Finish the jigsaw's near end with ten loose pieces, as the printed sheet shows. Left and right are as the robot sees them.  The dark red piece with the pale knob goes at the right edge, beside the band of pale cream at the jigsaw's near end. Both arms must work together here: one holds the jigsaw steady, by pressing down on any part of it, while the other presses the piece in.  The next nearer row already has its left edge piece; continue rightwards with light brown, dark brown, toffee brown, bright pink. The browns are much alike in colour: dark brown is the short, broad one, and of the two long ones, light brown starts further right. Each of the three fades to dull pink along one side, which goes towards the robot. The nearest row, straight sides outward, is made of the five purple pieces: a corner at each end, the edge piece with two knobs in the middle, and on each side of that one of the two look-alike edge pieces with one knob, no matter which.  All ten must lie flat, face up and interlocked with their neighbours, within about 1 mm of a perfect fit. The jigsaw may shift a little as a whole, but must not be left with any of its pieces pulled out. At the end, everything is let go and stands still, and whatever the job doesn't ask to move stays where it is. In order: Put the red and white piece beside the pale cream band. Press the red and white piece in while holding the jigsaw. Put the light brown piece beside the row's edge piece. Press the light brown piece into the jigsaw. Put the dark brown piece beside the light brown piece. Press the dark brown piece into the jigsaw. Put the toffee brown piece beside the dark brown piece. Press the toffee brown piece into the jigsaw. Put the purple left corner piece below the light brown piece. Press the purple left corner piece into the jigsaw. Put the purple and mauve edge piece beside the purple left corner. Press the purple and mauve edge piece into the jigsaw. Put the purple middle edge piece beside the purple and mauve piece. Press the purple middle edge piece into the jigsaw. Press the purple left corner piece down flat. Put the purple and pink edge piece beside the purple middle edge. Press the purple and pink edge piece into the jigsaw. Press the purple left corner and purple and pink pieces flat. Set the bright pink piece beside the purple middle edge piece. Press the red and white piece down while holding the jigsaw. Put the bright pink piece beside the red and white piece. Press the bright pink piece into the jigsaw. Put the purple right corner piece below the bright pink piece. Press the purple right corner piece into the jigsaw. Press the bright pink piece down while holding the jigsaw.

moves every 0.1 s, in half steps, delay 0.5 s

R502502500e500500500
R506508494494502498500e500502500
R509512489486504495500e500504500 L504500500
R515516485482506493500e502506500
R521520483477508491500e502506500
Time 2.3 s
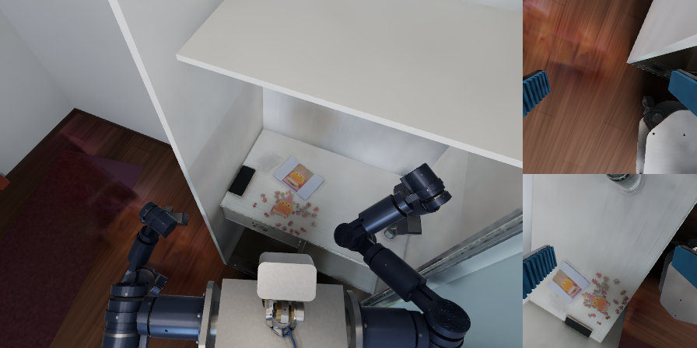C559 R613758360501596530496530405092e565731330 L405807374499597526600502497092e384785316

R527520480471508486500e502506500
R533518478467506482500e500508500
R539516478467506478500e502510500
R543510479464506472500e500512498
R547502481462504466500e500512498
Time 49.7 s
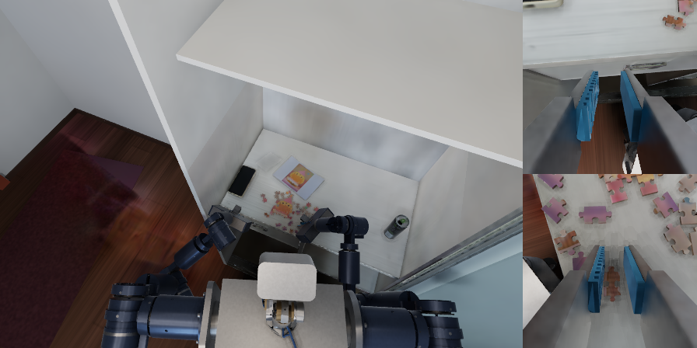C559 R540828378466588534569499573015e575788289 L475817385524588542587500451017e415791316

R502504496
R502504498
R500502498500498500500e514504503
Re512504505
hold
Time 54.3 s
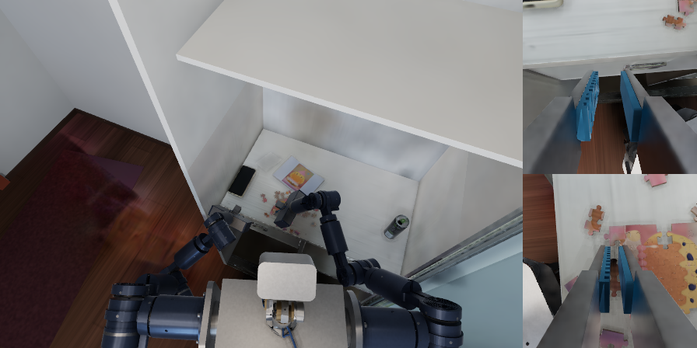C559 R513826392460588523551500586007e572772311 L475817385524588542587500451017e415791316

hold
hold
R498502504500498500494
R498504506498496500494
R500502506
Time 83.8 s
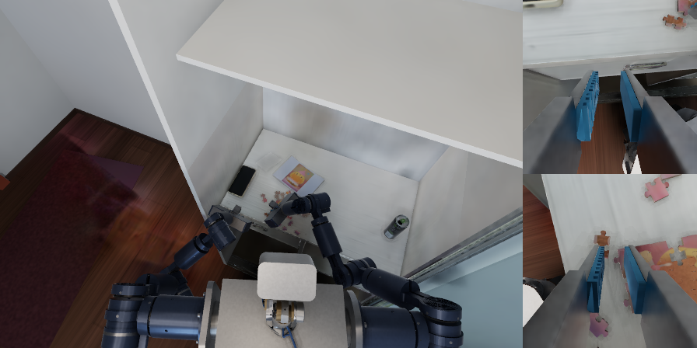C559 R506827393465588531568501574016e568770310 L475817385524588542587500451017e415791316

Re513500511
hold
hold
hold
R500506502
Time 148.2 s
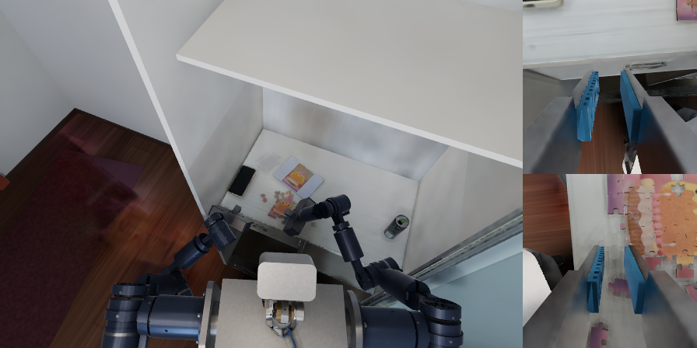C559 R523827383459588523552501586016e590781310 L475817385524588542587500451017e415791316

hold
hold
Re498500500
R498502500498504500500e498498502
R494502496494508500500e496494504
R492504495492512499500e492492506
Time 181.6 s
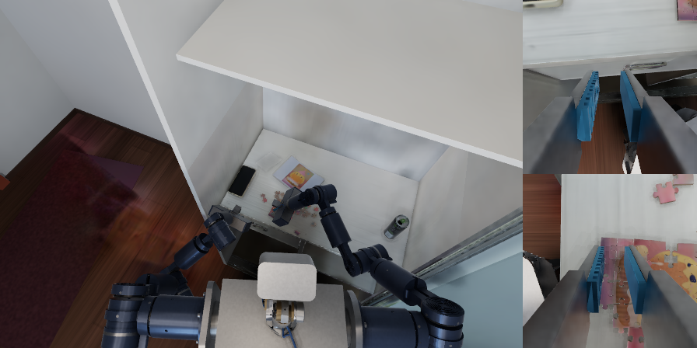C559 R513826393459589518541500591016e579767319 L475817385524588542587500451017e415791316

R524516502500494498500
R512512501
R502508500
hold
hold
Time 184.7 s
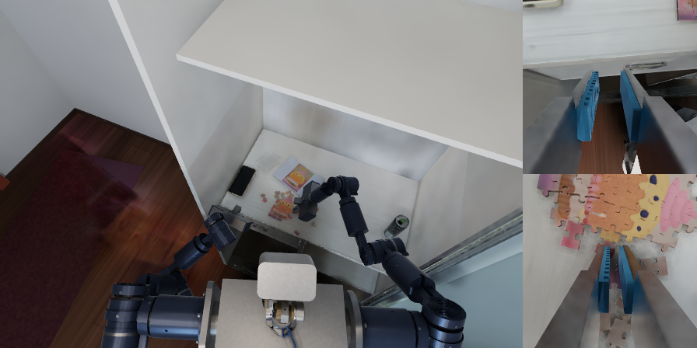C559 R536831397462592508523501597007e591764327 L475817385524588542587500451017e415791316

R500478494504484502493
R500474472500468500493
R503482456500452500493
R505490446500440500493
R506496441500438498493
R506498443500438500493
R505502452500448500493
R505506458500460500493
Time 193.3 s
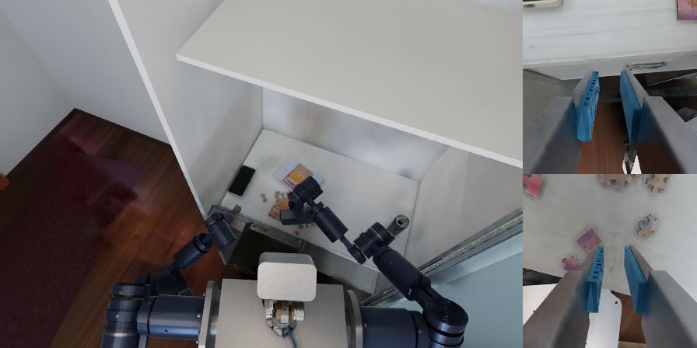C559 R545824376524597508597476495017e579756326 L475817385524588542587500451017e415791316

R503494508518530499500e494498498
R500492506518526501500e496500498
R500492506516526501500e494500498
R500494506516524501500e492496499
R498494506514522501500e494498498
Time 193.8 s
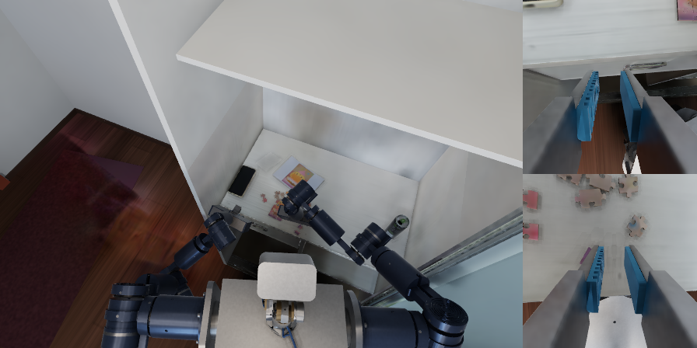C559 R545822378530594515590478462017e577756325 L475817385524588542587500451017e415791316

R500494506512520501500e492496499
R500492506512518501500e496498498
R500494504512516501500e496498498
R500496504510514501500e498500498
R502496504508510499500e496498498
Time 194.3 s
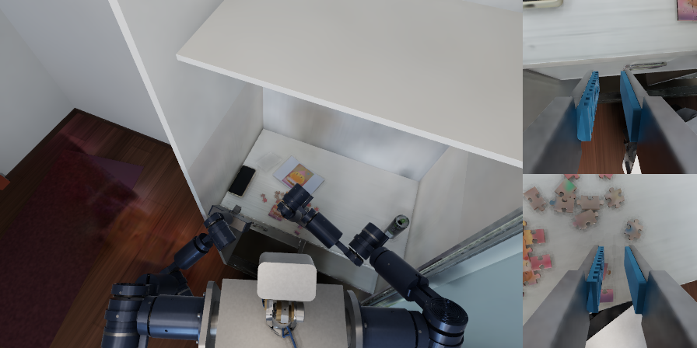C559 R545820379535591523575488435017e576756324 L475817385524588542587500451017e415791316

R500496502506508500500e498498500
R500498502504506502500e498498500
Re500500500
Re498498500
hold
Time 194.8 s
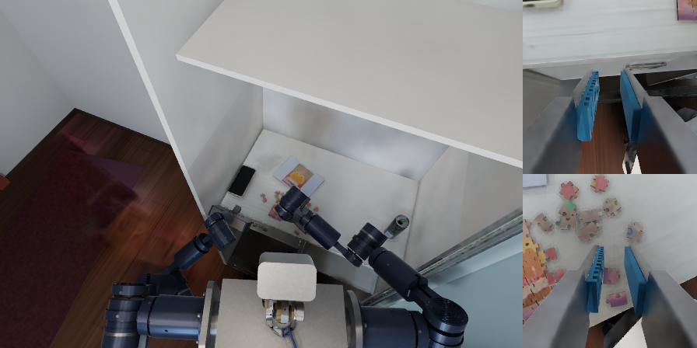C559 R545818380537589527564497423017e575756324 L475817385524588542587500451017e415791316

hold
hold
hold
R500524500502502500500
R502550500
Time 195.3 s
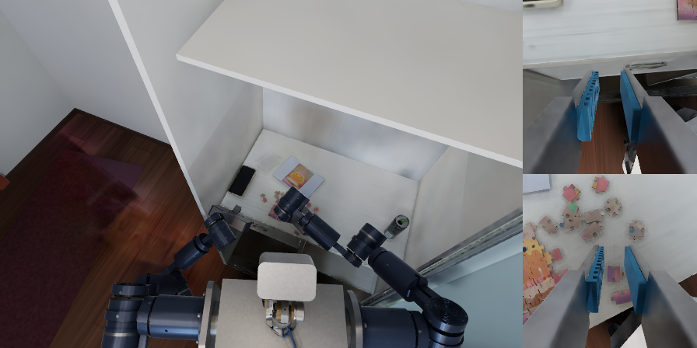C559 R544818380537589528562500422017e575757323 L475817385524588542587500451017e415791316

R504544498506502498500
R506532498510502495500
R502520498
R498510500498500500500
hold
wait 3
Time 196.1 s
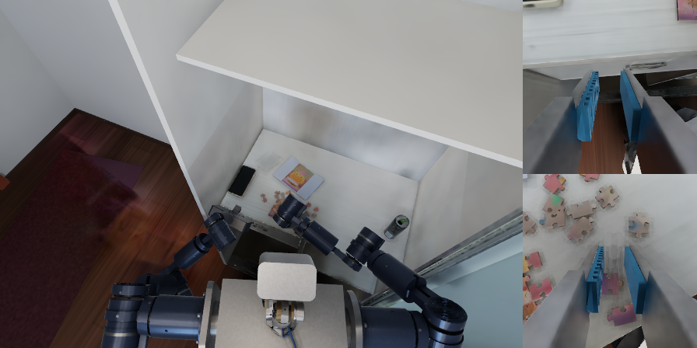C559 R546827380540586532560502420016e575760321 L475817385524588542587500451017e415791316

R498504498498500502500
R496506498
R496506500498500502500
R496506500
R498504500500500502500
hold
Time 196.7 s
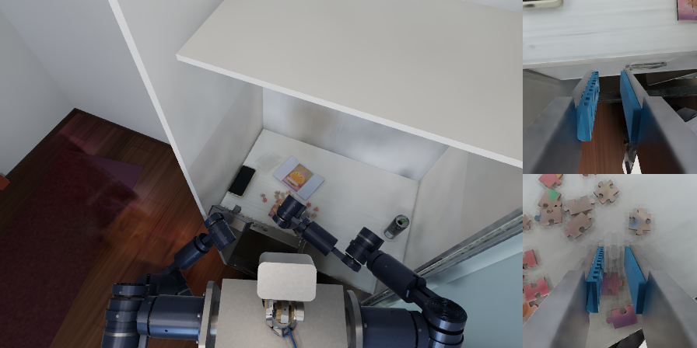C559 R546828380540586531560501420016e574760321 L475817385524588542587500451017e415791316

hold
hold
hold
hold
R500502498
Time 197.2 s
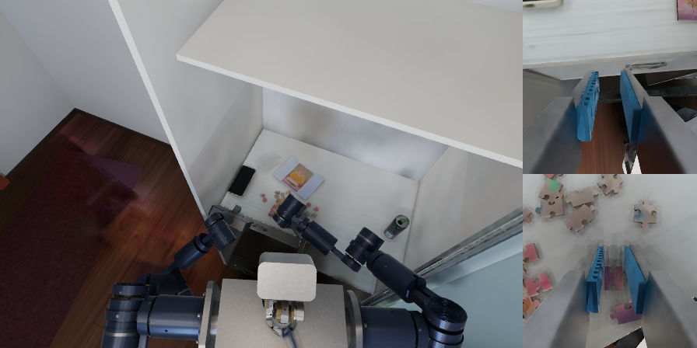C559 R545829380538588530560502420016e574760321 L475817385524588542587500451017e415791316

R502504498498502500500
hold
hold
hold
hold
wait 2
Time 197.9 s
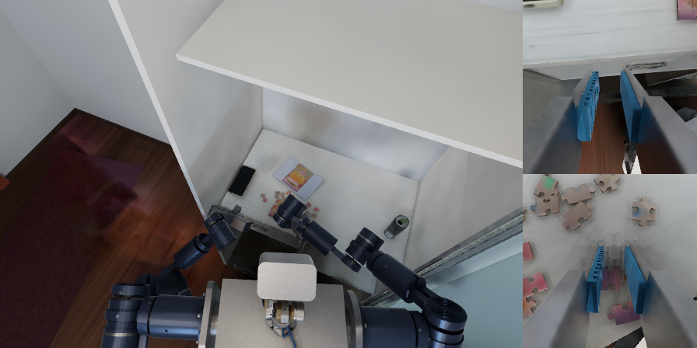C559 R545830380538588529560501420016e574760321 L475817385524588542587500451017e415791316

R500504500
R498506502498500502500
R498504502
hold
hold
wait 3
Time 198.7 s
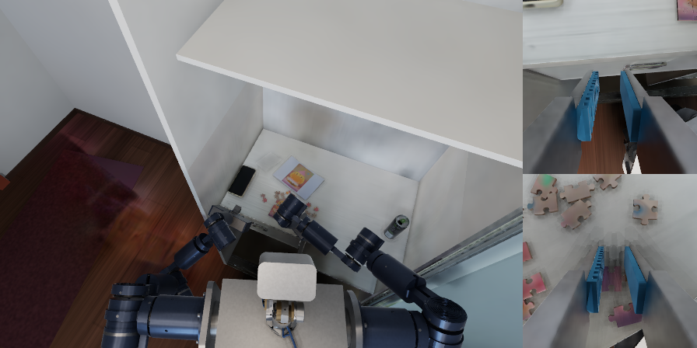C559 R545831380537588528559501419016e574760321 L475817385524588542587500451017e415791316

R500502500500500500484
R500502500500500500484
R500498502500500500494
R500498500500500500493
R500500500500500500493
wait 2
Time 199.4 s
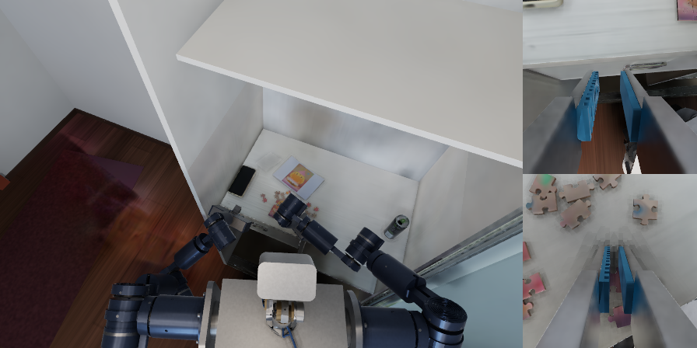C559 R545831380537588528560500420007e574760321 L475817385524588542587500451017e415791316

hold
hold
R498494506502500502493
R497486512
R498470500
R501458490498500498493
R502474494
R500494498
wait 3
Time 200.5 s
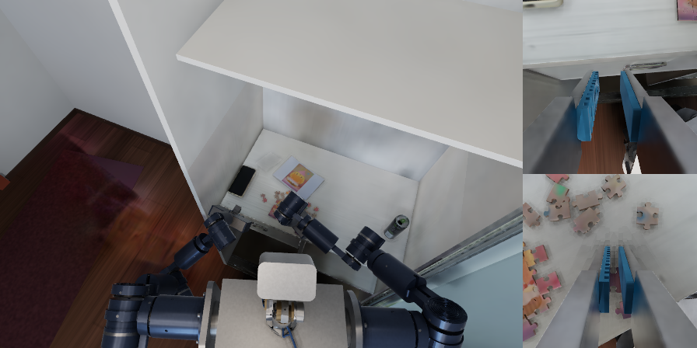C559 R544826381536589529559502420007e574759322 L475817385524588542587500451017e415791316

Re502502500
R496502498498496502494e502502500
R492502497496492502494e502504498
R490504497494488502494e498502496
R486506495492486503493e498502496
R482506493490482503494e496502496
R478506493488478505493e496504494
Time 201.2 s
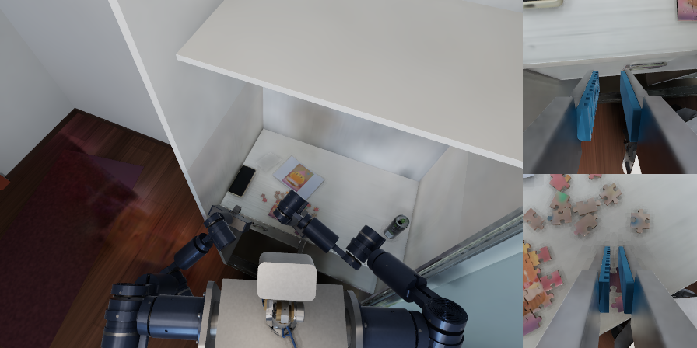C559 R544824380536589528560501420007e574759322 L475817385524588542587500451017e415791316

R476506494488476505493e496506494
R473506492488474505494e496506494
R473506492486472507493e496506494
R472504494486468507494e498508494
R470504494488466507493e497508492
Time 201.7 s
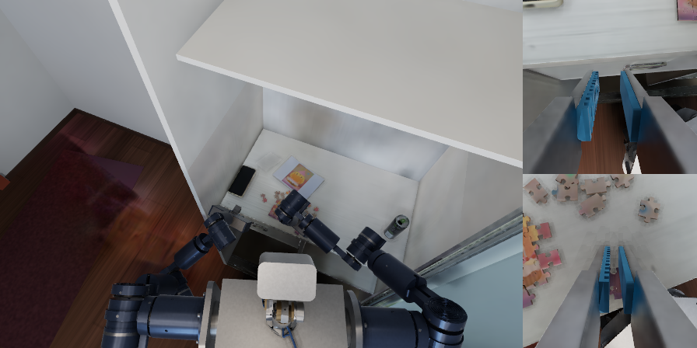C559 R541825379531592526571496430007e575760321 L475817385524588542587500451017e415791316

R468504494491466509494e497512492
R470504494491464511494e499512492
R470502496491462511494e499512492
R470500498493462510494e495510490
R472498498495460510494e497510490
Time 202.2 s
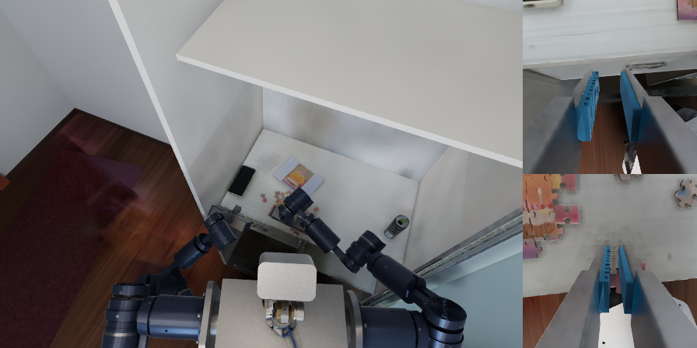C559 R534827377519596521588493453007e574762320 L475817385524588542587500451017e415791316

R472498500497460510494e497510490
R474498502499460512494e497510490
R476498504501460512493e499512490
R478496505501462512493e497508492
R482496507503462510494e497508492
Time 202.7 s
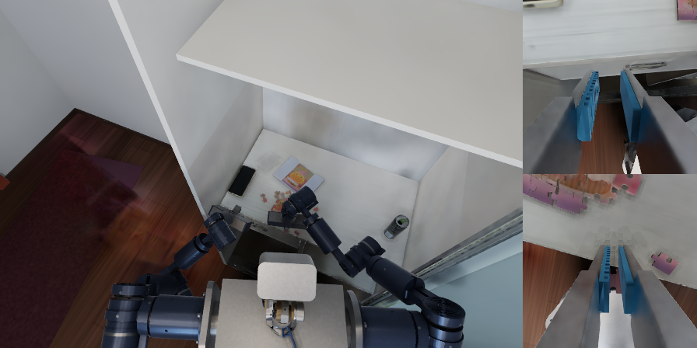C559 R524827376502599517599500490007e573764317 L475817385524588542587500451017e415791316

R485496509507462510494e497510490
R489496511507464512494e499512490
R491496511509466509494e499510490
R493496512511468509494e497510490
R495498514511470509494e497508492
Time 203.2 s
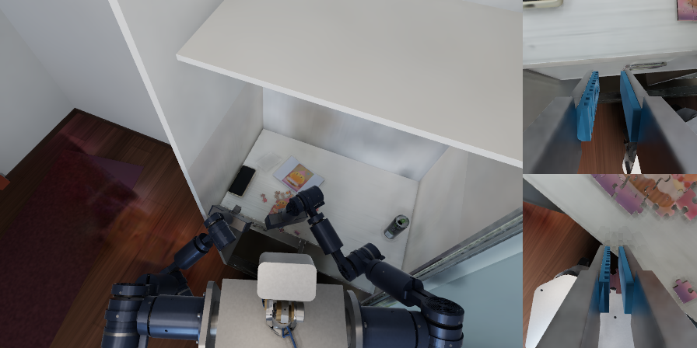C559 R517826376485598514595510529007e572767315 L475817385524588542587500451017e415791316

R499498514510472507494e500508494
R501498514510472505494e498506494
R503500514512474505494e497508492
R505500512512476505494e499510490
R507500512512478503493e500508494
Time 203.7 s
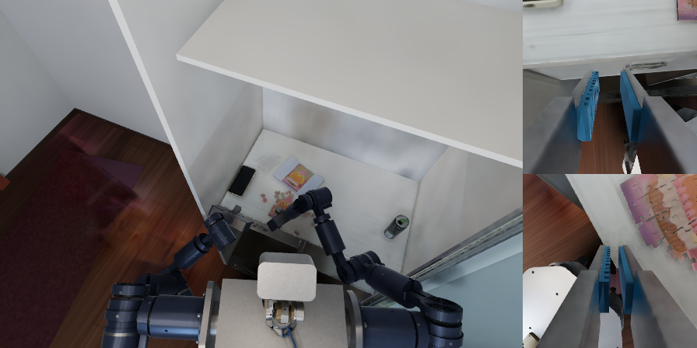C559 R514824380471595514578515561007e572770312 L475817385524588542587500451017e415791316

R507500514512482503494e500506494
R507500512510484503494e500506494
R507502510508486501493e500504496
R507502510508488501494e500504496
R506502508508490501494e500504496
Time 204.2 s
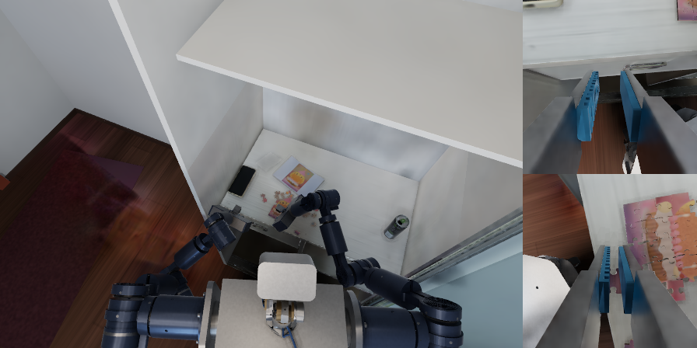C559 R515824383462591516558511581007e571772310 L475817385524588542587500451017e415791316

R504500506506492502494e500504496
R504500504504494500494e500502498
Re500500500
Re500500500
hold
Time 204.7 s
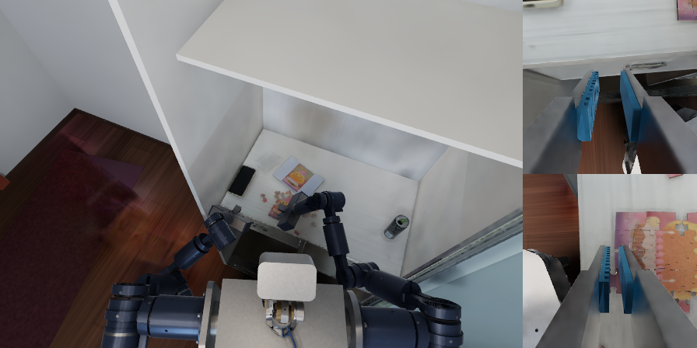C559 R516824386457588518546504589007e571773309 L475817385524588542587500451017e415791316

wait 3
R502506502498506504494
R502512502498512506494
R500516500500506502494
R500516500e520508505
R500512500500496500494e523506509
R502508500
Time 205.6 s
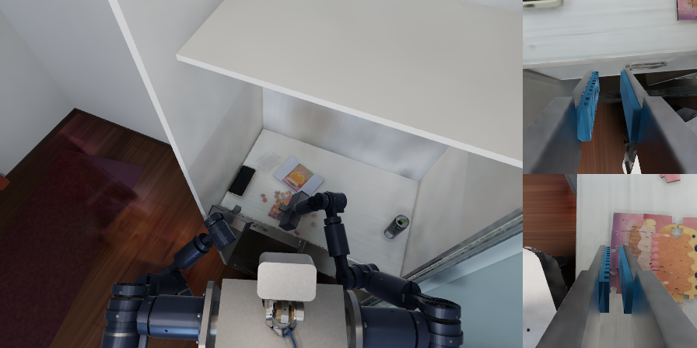C559 R517824387456588519543502590007e572774309 L475817385524588542587500451017e415791316

hold
hold
hold
hold
R500504500500498496494
